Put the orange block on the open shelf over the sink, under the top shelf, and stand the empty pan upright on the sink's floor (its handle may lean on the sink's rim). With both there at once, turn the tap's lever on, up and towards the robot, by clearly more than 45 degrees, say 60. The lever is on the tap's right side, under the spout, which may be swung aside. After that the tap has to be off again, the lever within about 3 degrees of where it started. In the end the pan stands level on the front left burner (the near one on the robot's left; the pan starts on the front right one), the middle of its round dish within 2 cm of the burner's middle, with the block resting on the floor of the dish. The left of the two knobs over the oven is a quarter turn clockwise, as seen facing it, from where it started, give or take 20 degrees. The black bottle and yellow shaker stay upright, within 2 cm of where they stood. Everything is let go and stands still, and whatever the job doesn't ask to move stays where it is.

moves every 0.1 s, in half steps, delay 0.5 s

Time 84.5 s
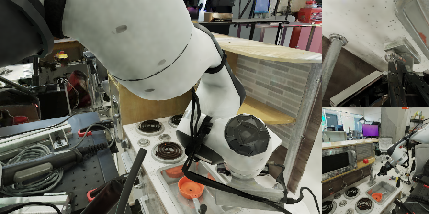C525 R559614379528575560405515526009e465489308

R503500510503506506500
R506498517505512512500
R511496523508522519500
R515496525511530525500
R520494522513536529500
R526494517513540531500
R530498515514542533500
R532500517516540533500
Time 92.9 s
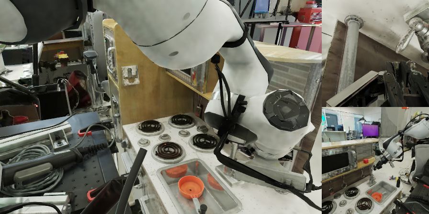C525 R572603383526575561408501538019e467485318

R474500487498496504490
R477500488498496504518
R483500492498498504518
R488500497500498504518
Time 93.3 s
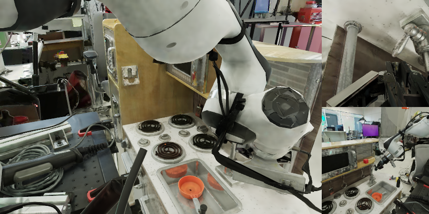C525 R571603382526575560408501538019e467483317

R500498504502500502511
R509496511
R513496513
R513498513
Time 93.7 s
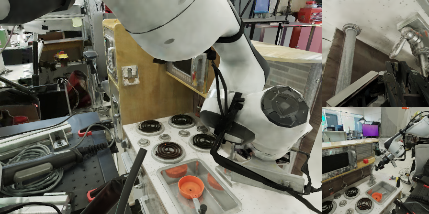C525 R567603380524577560407500536026e466481316

R513498513
R513498511
R515500506
R512502503
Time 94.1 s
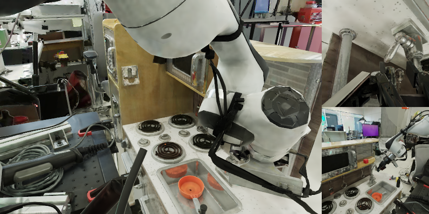C525 R566603379522577560407499535037e466480315

R510504501
R503492490
R498480480
R485466469498498500500
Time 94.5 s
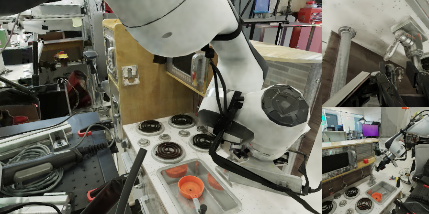C525 R566602380522577560407499536037e466480316

R474454461494496501500
R446460466480488502506
R421472472468478505506
R402492482459472508505
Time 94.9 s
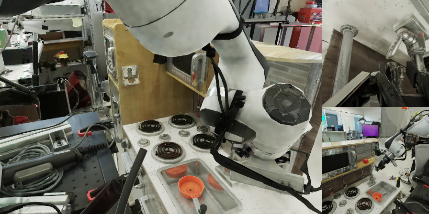C525 R567602380523577560407500536037e466479316

R394506487451470509500
R394512489449470510500
R394512487447470508500
R398510483447472508500
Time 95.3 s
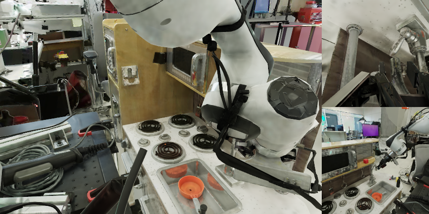C525 R566598376522579558406502534043e465475317

R399508479449472508500
R401510476448472506500
R401512476450472505500
R403526478452474507500
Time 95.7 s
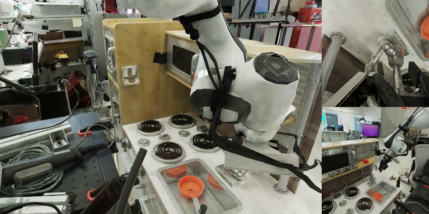C525 R554601378511590542402504518043e464465327

R406540482454476507500
R427532480466482506500
R444546482476488503500
R460558482484492502500
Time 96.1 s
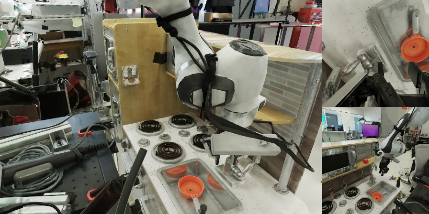C525 R542605379504598520400504502043e462459343

R468570481488494501500
R478560482492496499500
R489556487494498499500
R499548492
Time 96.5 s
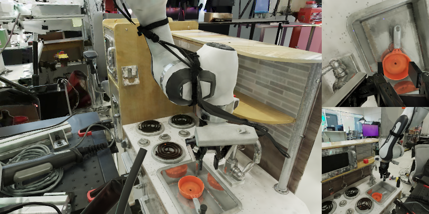C525 R532611380501600502400501491043e460459356

R503542494
R505538493
R503536492
R503528492
